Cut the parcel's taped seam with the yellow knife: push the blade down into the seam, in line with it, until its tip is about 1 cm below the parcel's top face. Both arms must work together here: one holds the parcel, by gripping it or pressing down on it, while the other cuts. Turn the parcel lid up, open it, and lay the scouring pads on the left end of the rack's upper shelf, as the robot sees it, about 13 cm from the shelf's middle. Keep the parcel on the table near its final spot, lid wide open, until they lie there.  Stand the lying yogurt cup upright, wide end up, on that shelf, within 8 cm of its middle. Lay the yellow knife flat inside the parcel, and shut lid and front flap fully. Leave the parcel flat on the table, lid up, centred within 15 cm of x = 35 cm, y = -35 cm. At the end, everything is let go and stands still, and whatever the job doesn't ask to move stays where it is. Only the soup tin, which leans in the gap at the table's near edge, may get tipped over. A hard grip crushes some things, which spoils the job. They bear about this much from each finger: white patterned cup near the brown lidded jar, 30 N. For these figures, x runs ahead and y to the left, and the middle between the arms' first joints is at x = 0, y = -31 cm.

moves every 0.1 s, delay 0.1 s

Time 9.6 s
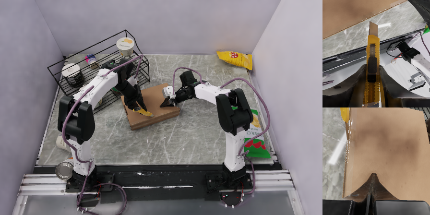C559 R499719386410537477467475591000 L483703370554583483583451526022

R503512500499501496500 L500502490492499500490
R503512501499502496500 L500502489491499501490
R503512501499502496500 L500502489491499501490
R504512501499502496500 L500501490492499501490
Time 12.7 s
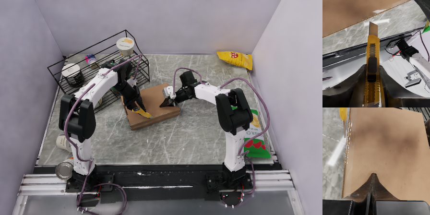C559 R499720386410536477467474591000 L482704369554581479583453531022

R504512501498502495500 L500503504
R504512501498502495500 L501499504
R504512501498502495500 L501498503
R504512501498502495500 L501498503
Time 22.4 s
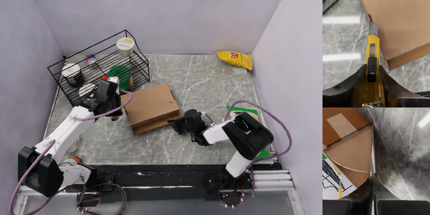C559 R513733373455560566520579442002 L452703371510581558599489499022

R504503497497500497498 L488494535546491507490
R504503497497500497498 L491494532544491504490
R504503497497500498498 L500497529537496500490
R503503497498500498498 L507500527532500496490
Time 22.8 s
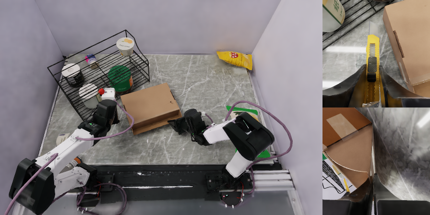C559 R513733373456561565521578441002 L443712374493559581600503506022

R502503498 L514505523527503494490
R502503498 L519511520522505493490
R501503498 L518514515515505494490
R501503499 L519512512511506495490
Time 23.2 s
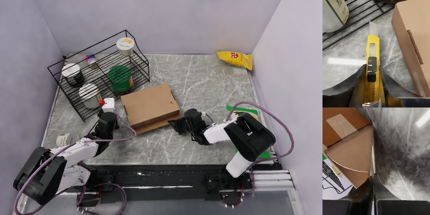C559 R513733372456562565521577440002 L440724375489548587599505509022

R501503499 L519503513510506495490
R501503499 L519502512509506495490
R501503499 L517504508506506497490
R501503499 L515507505503506498490
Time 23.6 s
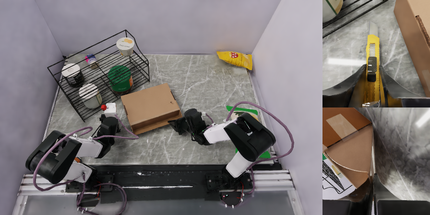C559 R513733372456562565521577440002 L440732375489547588599505509022

R501503499 L515501505503505498520
R501503499 L515497506504505497520
R501503499 L515497505503506498519
R501502499 L515496505503506497500
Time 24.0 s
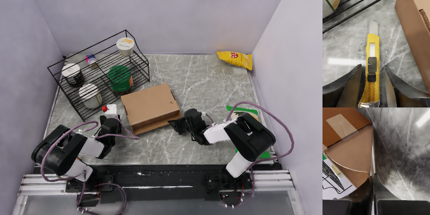C559 R513733372456562565521577440002 L440734375489547588599506509040

R501502499 L515495506503506497500
R501502499 L515494506504506497500
R501502499 L514495505503506497500
R501502499 L512495504502505498500
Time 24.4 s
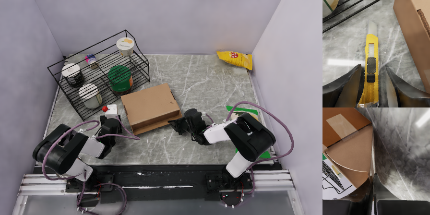C559 R513733372456562565521577440002 L441734375490546588600505508041

R501502499 L508496503502503498500
R501502499 L505497503
R501502499 L503497503
R501502499 L501499502
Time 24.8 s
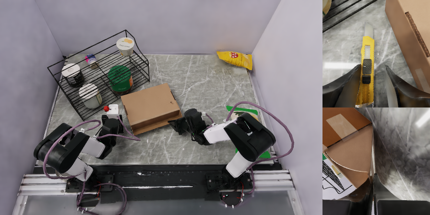C559 R513733372456562565521577440002 L444733376494545589600503505041

R501502499
R502502499
R501502499
R501502499
R501502499
R502502500
R502502500
R501502499 L500498501
R501502499
R501502499
R501502499
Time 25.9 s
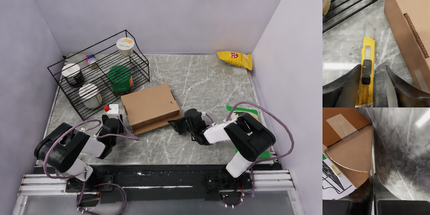C559 R513733372456562565521577440002 L444733376495545589600503504041

R501502499
R509506489488502494498 L496501492495500503500
R517510480476505488498 L493502485491499505500
R518499480473509488498 L492490478489499506500
R518491481474512489498 L491481473489498506500
R516484484477514491498 L500471470493492493505
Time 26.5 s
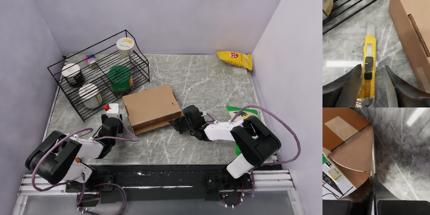C559 R515731370462573557524567430002 L444729374495547588600505503041

R514477489480517493498 L507467468497486481505
R508473499489517498498 L518470465500482467510
R502469506497517502498 L523471466503479457507
R497471510503514506498 L526474471504479452512
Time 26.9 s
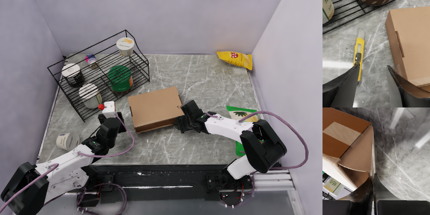C559 R519728366476586544522549416002 L451713367500543590598483508049

R493470514507511508498 L526475477505479449508
R491472517508509509498 L526479484504480447512
R490472519508508509498 L528480488505481446507
R489473519508507509498 L529483494504483444512
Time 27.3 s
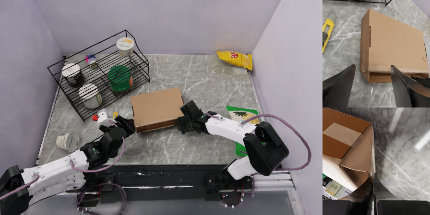C559 R520727364480588544520547414002 L463705359508536593578439517063

R489473519508507509498 L531485498504485442508
R489473519508507509498 L531492503504487441512
R489473519508507509498 L530498503503489441507
R489474518508506509498 L525508504502491446510
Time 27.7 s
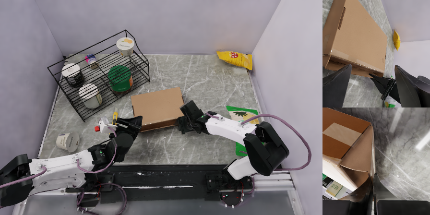C559 R520727365481587545518548414002 L474701357515526595536409520076

R488477515507504509498 L521509505502492450506
R489483510505502508498 L511525503500494470506
R491490507503501506498 L501542500498496489500
R494496503501499504498 L494533498498497497500
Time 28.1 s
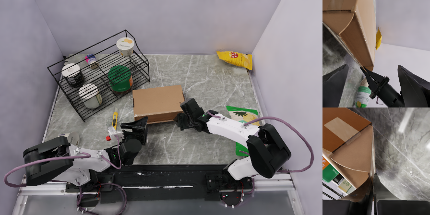C559 R519722369479584551511554416002 L482710359518523596503403522085

R495498501 L491519498
R496500499 L492501498501498497500
R497501498 L492500498501498498500
R498502497 L491504498
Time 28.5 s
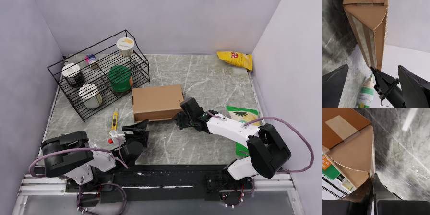C559 R518720370477582552509555417002 L483716359517523596501403524085

R499502497 L490505498
R500503497 L491505498
R500503498 L493504498
R501503498 L497501499
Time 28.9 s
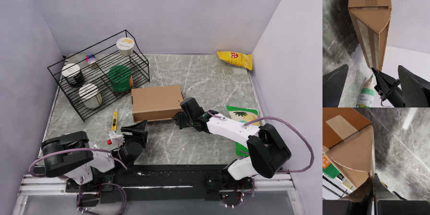C559 R517720370476582552509555417002 L481716358516523596501403524085

R501502498
R501503499
R501503498
R501502499
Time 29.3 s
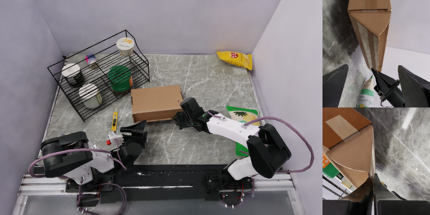C559 R517720369475582552510555417002 L480716358515523596501403523085

R501502499
R501502499
R501502499
R501502499
R502502499 L503503512500497500500
R501502499 L506504524501494499500
R501502499 L509508534501492500500
R501502499 L512505540501491500500
R501502499 L513499539502493499500
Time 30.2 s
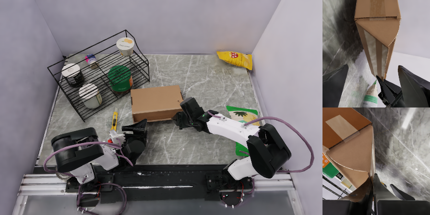C559 R517720369475582551510555417002 L480721363510525596502403525085

R501502499 L512498537502495499500
R501502499 L511500533
L511501531501501499500
L510502528501502499500
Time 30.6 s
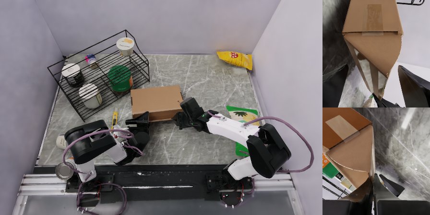C559 R517720369475582551510555417002 L482722372502524597500403524085

L508503527501502499500
L508502520501502500460
L508499513501502500460
L509496509501503499460
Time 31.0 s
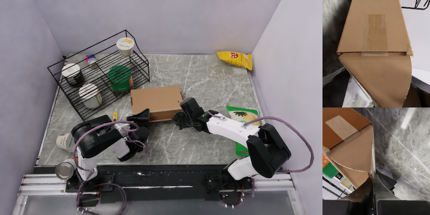C559 R517721369475583551510554417002 L482723378501525597500403525068

L507500507500503501460
L507500507500502501460
L507500507500502501460
L507500506
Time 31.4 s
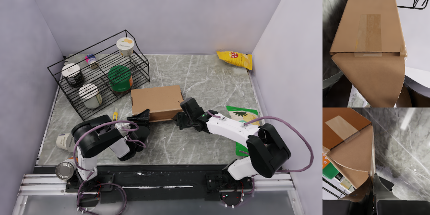C559 R517721369476583551510554417002 L482723378502524597499403524061

L506500505
R498499499 L504500502
R497499498 L502500501
R497500497
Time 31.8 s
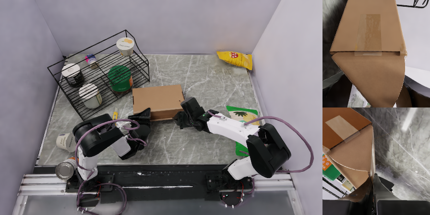C559 R518721370477582552509555417002 L483723380502524597500403524061

R497500497
R497500497
R497500497
R497500497
R497500497
R497500497
R498500498
R498500498
R498500498500499500516
R498500498500499500516
R498500499500499500514
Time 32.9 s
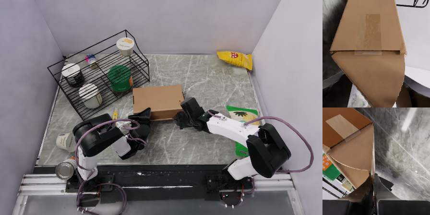C559 R517721369475583551511554417010 L484723380503524597501403524061

R508499507501504499500 L499501499
R512499511502506499500 L497501498
R511500511502506499500 L497501499
R509500508502505499500 L497501499
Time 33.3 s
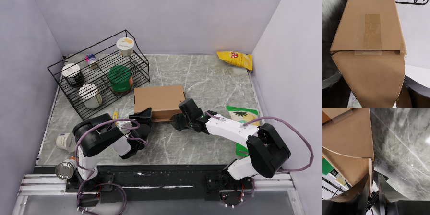C559 R515721367472583549514553417017 L484723380503524597502403524061

R511495497500504497500 L497501499
R514491486498503495500 L497501499
R523480477499496491500 L497501499
R529471471502490487500 L497501499
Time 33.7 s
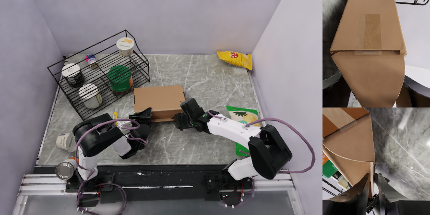C559 R518719367476583550513553416017 L484723380503524597501403524061

R535469478509478480500 L496499497496502506490
R538472485515469474500 L493498495493503513490
R542480490517465470500 L492486493490509524490
R543484491517464468500 L491478493488513535490
